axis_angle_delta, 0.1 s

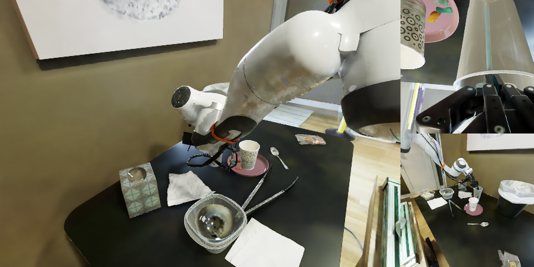R 677 -31 168, 17 -71 -69, 97 25 -3, 6. Camera 224 569 568, 59 -65 -47, -75 -66 -4

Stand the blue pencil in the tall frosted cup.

position: 0.2 0.0 -0.5; rotation: 0.43 -0.83 0.36 1.6; gripper: 0.0
